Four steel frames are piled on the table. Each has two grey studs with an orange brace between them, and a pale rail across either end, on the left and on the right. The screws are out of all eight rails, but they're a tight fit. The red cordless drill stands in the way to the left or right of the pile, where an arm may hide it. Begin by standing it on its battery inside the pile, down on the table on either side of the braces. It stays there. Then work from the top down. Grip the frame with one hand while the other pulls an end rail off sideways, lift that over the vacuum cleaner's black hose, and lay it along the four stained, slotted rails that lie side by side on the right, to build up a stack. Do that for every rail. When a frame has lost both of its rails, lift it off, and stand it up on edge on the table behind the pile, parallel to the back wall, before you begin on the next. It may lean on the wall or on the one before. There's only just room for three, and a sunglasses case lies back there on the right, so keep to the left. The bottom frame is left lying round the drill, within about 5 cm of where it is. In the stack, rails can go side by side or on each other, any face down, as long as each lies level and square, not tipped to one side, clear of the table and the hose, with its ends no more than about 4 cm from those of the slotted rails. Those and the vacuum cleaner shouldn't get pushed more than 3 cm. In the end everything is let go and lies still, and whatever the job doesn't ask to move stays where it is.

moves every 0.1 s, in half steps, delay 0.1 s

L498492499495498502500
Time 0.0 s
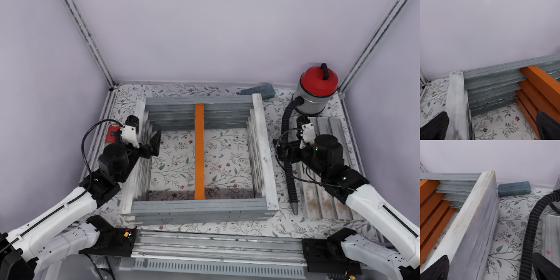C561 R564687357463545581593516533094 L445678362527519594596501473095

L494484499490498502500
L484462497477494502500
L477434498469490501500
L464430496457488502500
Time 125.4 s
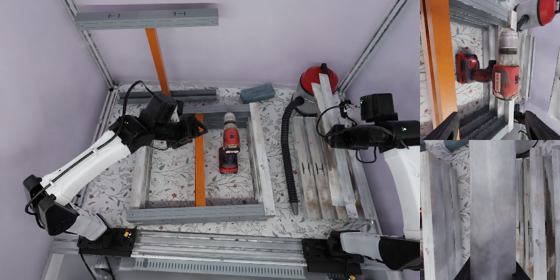C561 R596676349487589544599515498034 L490676353565570530573431502071

R557560491494500480490 L480556495489502537500
R545562493495502482490 L477562493489502541500
R537568496497500483490 L475564493489500543500
R534588494497502488490 L478564496489500548500
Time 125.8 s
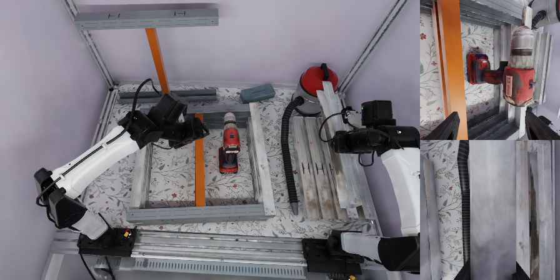C561 R604685350496590543600505499034 L490680355556578529581441503071

R531598490494504489490 L476570495489502552500
R523598493497504492490 L471572495488502554500
R515594496498504495490 L467572495488502554500
R512592499 L465570495488500554500
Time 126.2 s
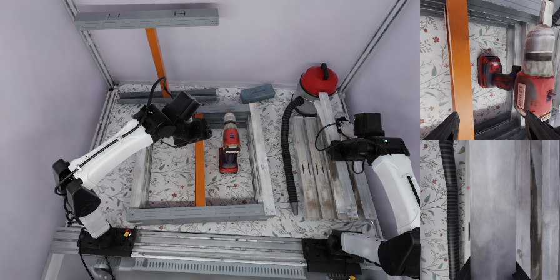C561 R607700349499591541600501500034 L492685357542586528589455503071

R512586499 L464566492490500550500
R512564499 L464554487489500541500
R512558497499506497490 L462548487489500537500
R511554496499506497490 L464540487491500533500
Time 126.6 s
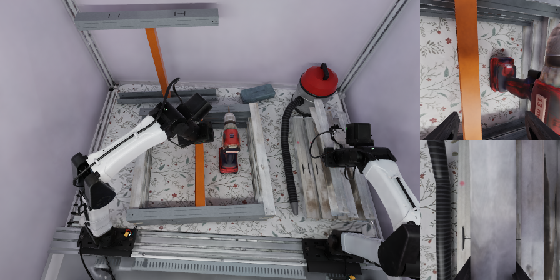C561 R607711350499591542600501500034 L492691358529592527595469503071

R511560492495506497490 L468536489490500531500
R511560485492506498490 L468538487491500529500
R510550487492506498490 L467538486489500528500
R509548485490506498490 L467536485490500526500
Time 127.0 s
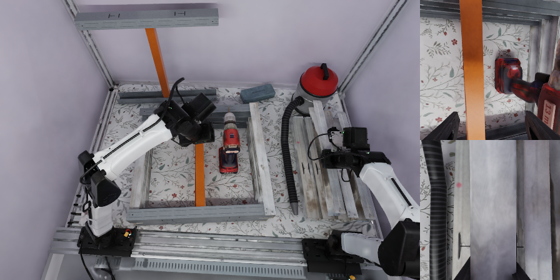C561 R607715351500589545600500500034 L492692359523593527597475504071

R510548483489506499490 L469532486491502524500
R509550480487506499490 L469532486491502524500
R508550479487506499490 L471532486491502524500
R508550477487506500490 L471532486491500524500
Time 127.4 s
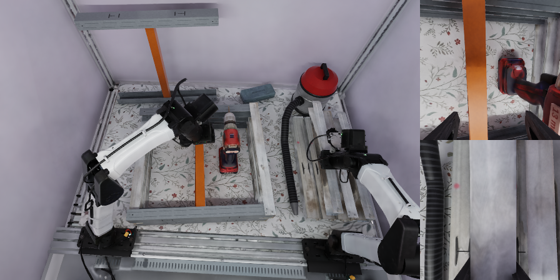C561 R607718352500589546600500500034 L491693359520594527598478503071

R508546477487506500490 L471532486492500523500
R508540477487506500490 L469530486490500522500
R508534477487506500490 L470526484491500520500
R508532477487506500490 L470526484491500520500
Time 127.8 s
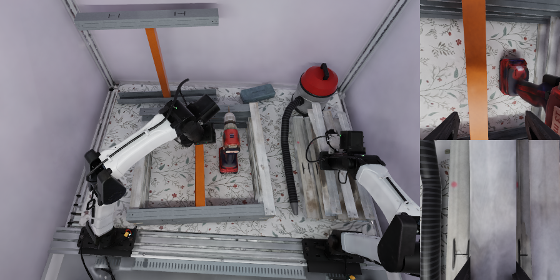C561 R608720352500589547600500500034 L492694359518595527598481503071

R507532475487504500490 L470526484491500518500
R507530477487504500490 L474524485492500516500
R505520480489504499490 L479520488494500513500
R501510487494502499490 L485516491493500510500
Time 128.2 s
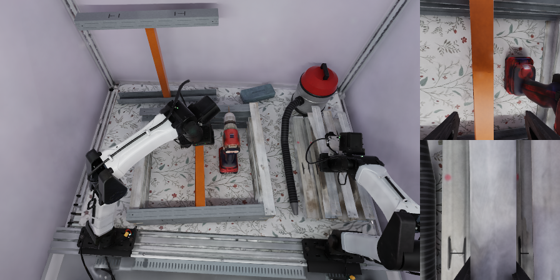C561 R608723350500590543600500499034 L490695358513596525599485504071

R502504492 L490514493495500506500
R499502493 L495510496
R499502493
R500500496
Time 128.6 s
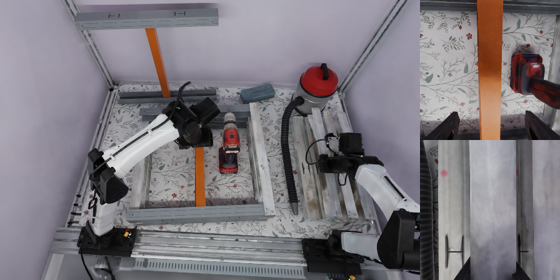C561 R609724349501591542600500498034 L488697357510597523599489504071

hold
hold
hold
hold
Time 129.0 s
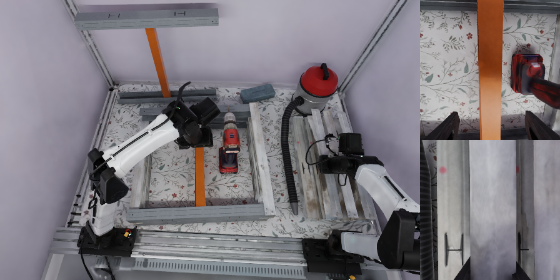C561 R609725349501591541600500498034 L488697357509597523599489504071

hold
R499506502501500498490 L502510501499500502500
R498516504 L501522503496500503500
R498524504503500495490 L503540504495500506500
R499528506503498495490 L504554506491500509500
R499518511504498495490 L506562505490502511500
R497508516504498495490 L507562508490500511500
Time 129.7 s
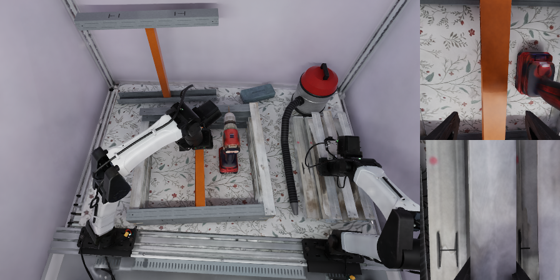C561 R609728347503592539600498497034 L487703357505598519600494504071

R495508515504498497514 L508552506492500507500
R497508516504498497510 L508544506493500506500
R496508514504498497509 L506524505
R495508506 L507512503
